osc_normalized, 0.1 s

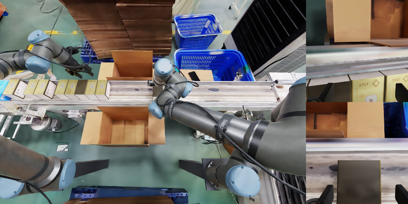R 524 -140 95, 27 -1 -96, 0 -100 1, 88. L 585 342 116, 0 -29 -96, 0 -96 29, 87. Camera 102 -91 816, 39 -1 -92, 0 -100 1

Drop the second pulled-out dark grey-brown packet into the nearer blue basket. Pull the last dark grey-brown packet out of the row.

[0.000, 0.000, 0.000, 0.000, 0.000, 0.000, -1.00, 0.000, 0.000, 0.000, 0.000, 0.000, 0.000, -1.00]
